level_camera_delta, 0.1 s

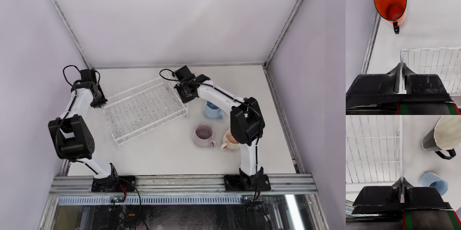R 29 822 575, -23 85 47, 88 -3 47, 5. L -401 815 552, -24 86 44, 90 3 44, 8. Camera 953, -3 86 51, 100 4 0

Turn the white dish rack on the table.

R509481518503489505495 L512482479509485501492
